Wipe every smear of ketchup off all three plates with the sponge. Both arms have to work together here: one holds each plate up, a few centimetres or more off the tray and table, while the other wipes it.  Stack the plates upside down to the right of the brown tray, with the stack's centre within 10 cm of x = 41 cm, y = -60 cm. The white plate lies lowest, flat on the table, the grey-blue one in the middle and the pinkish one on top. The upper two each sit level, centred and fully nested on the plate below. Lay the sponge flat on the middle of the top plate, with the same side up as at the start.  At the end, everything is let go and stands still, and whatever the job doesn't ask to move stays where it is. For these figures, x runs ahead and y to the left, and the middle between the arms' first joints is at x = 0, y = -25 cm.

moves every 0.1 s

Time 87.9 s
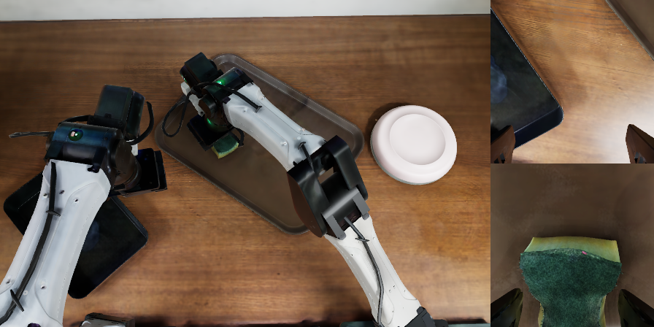C569 R485728354486598516578501563063 L454686309497599513598500521074

R506505495498499498492
R505503496499499498492
R503500498499499499492
R501498499500499500492
R501497500500499500492
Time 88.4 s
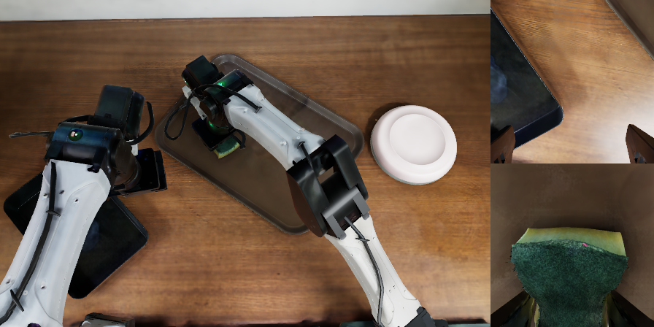C569 R487729352487598514577501564048 L454686309497599513598500521074

R501497500500500500492
R501497500500500500492
R500497500500500500492
R500497500500500500492
R500497500500500500495
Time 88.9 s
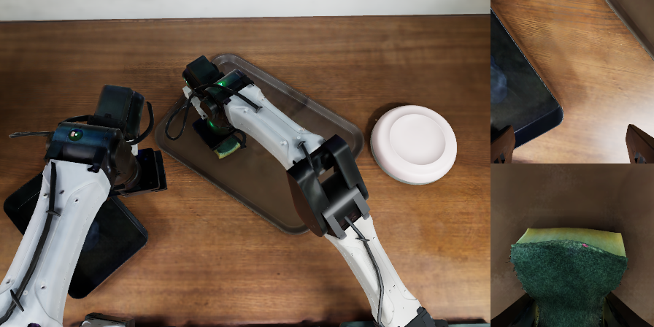C569 R487729352488598514577501564042 L454686309497599513598500521074

R499497501501500500495
R499497501501500501506
R499497501
R498497501
R499497501
R499497501
R499497501
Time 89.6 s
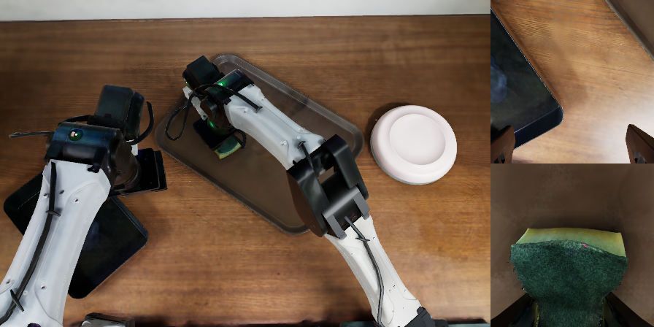C569 R487730352488598513577501564042 L454686309497599513598500521074

R499497501
R499497501
R499496501
R499497501
R499497501
R499497501
R499497501
R499497501
R502481501
R505465501500501500500
R518455501501504501500
R526451507504507503500
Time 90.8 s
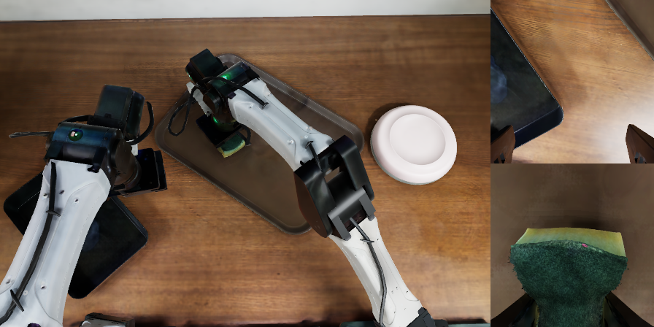C569 R491721351489599513578501562042 L454686309497599513598500521075

R549460503503511502500
R566475500501514500500
R576488497498516499500
R578493496498517499500
R577492495499517499500
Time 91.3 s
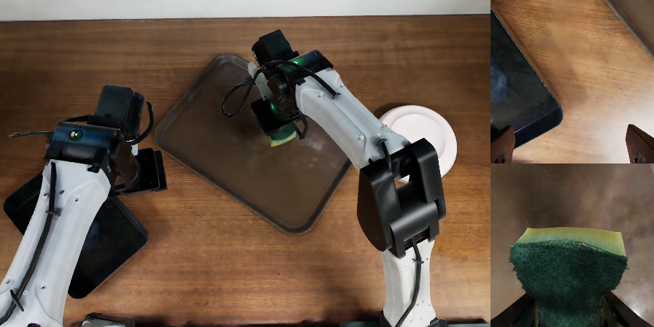C569 R520709351491598517589500545042 L454686309497599513598500521075

R575490495499516499500
R573493496499515500500
R571497497499514500500
R569504496499513500500
R565507495498512500500
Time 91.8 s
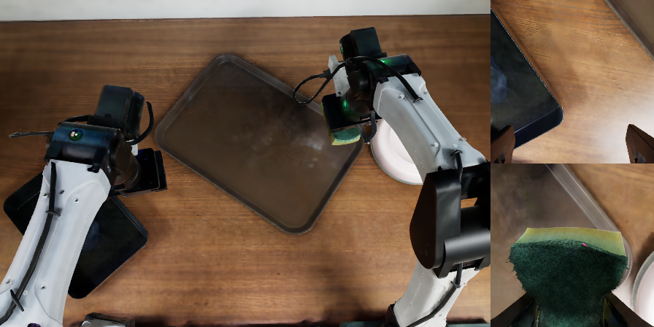C569 R553706350496598520598500522042 L454686309497599513598500521075

R563509495498511500500
R563509495498511501500
R563509495499511501500
R563509496499511501500
R562509496499511501500
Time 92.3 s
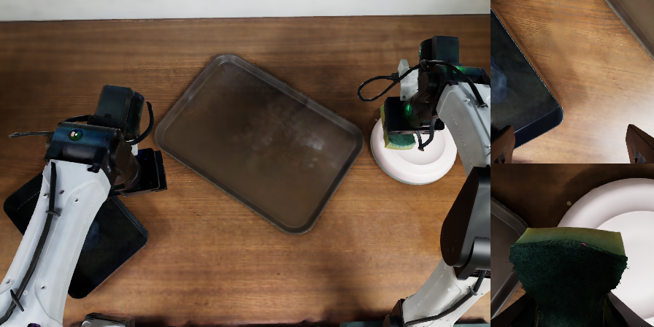C569 R583707348500598520600500501042 L454686309497599513598500521075

R562509496499511501500
R539510497498506501500
R515510500498501501500
R499510504498498502500
R495510505498498502500
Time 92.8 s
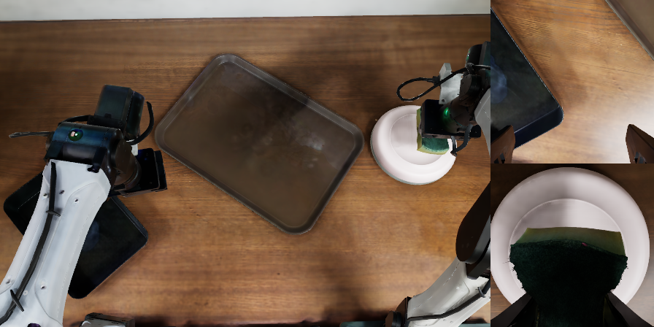C569 R597707346502598521600499492042 L454686309497599513598500521075

R495510504497498502500
R495510504497498502500
R496510504498498501500
R496508503
R497503502
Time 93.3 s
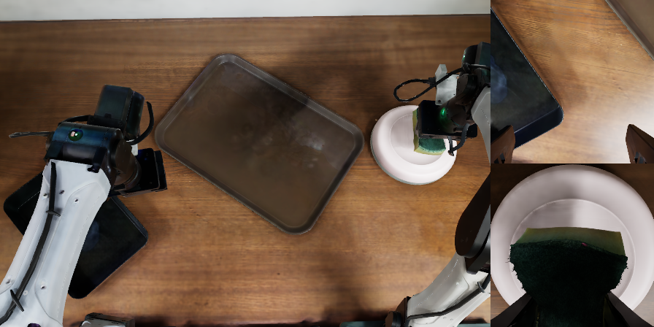C569 R596710347501598519600501493042 L454686309497599513598500521075

R499501502
hold
hold
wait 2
R500508500
R500514499
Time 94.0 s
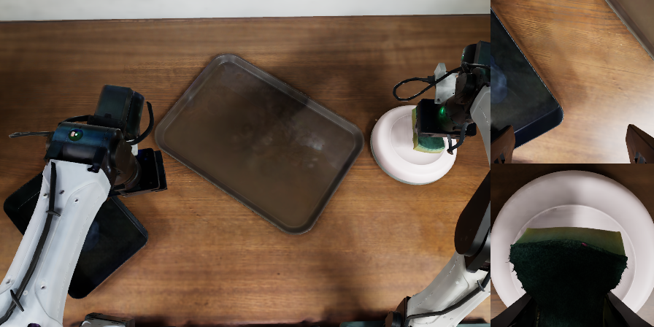C569 R596710349501598521600500494042 L454686309497599513598500521075

R500519496
R498523489496501501500
R498523487495501501500
R498521488495501501500
R498519488496501501500
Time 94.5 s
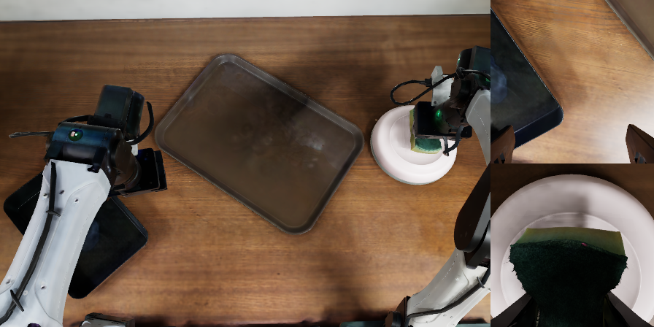C569 R596714349501598522600500494042 L454686309497599513598500521075

R498519489496500501500
R498519488496501501500
R498518489497501501500
R498515488496501501528
R498512488496501501528
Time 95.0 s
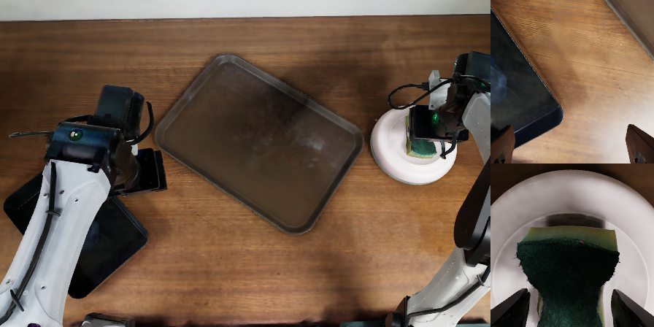C569 R596717349501597522600500494062 L454686309497599513598500521075

R498510489496501501515
R498510489496501501500
R498510489496501501500
R498510489496501501500
R498509490497500501500
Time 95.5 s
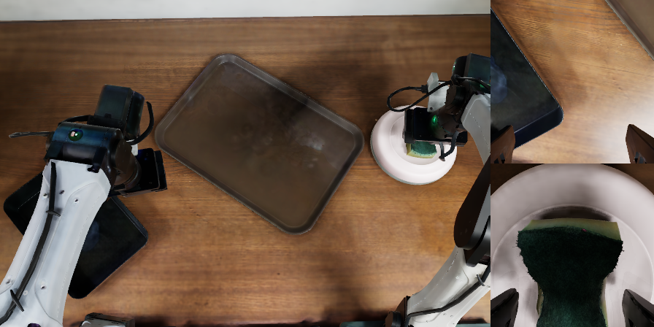C569 R596719348501598520600500494070 L454686309497599514598500521075

R499506493
R500502497
hold
hold
R501486498
R500473495
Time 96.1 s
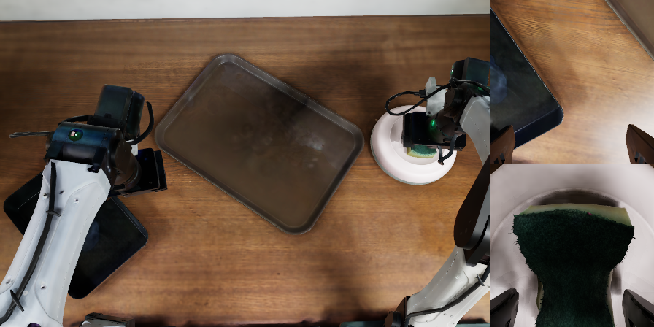C569 R595720345500599516600501494070 L454686309497599514598500521075

R500461490503500500500
R502448494510500498500
R503442489517500497500
R501449475517500498500
R502458466518500499500
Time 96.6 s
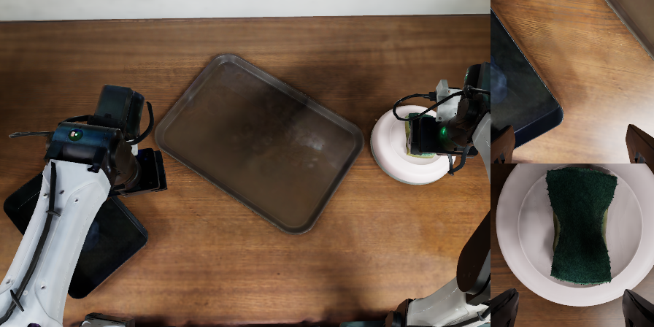C569 R594707337500596526600501494070 L454686309497599514598500521075

R501462463519500499500
R500463462521499499500
R499463462521499498500
R498464462521498498500
R498465462521498498500
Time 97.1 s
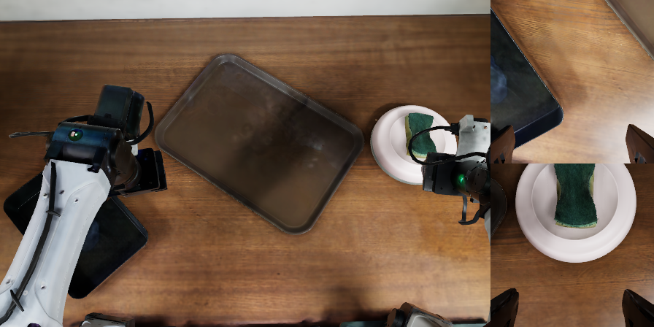C569 R594695320503587550600502492070 L454686309497599514598500521075

R498474477515498499500
R497484491509497499500
R497494498503497500500
R499496498
R500495499
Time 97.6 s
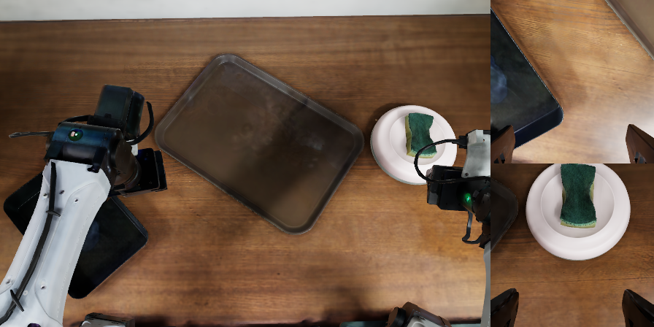C569 R594690316502582558600502494070 L454686309497599514598500521075

R501495498
R501495498
R501496499
R500498499
hold
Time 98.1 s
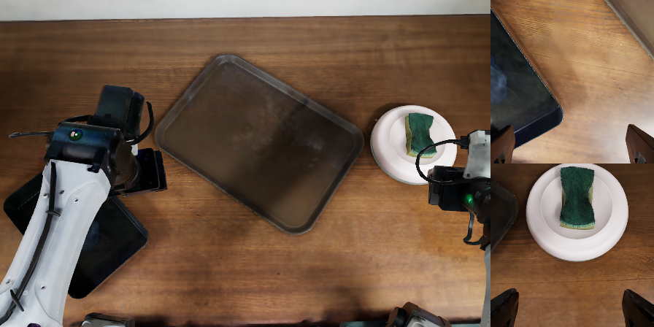C569 R594689316502581559600501495070 L454686309497599514598500521075

hold
hold
hold
hold
hold
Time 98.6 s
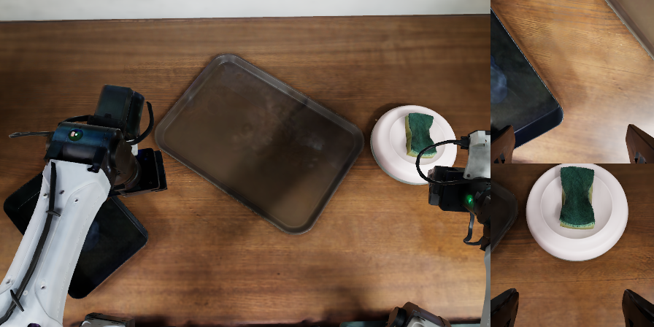C569 R594689316502581559600501494070 L454686309497599514598500521075

hold
hold
hold
hold
hold
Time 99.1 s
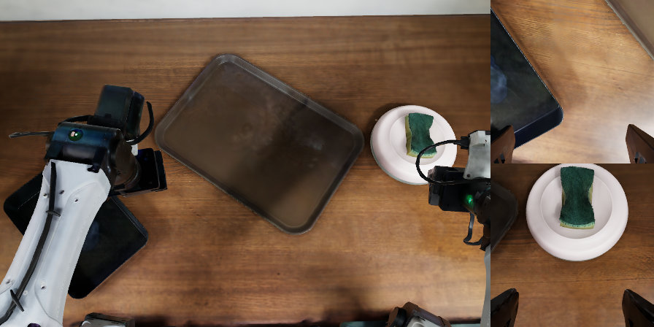C569 R594689316502581559600501494070 L454686309497599514598500521075

done
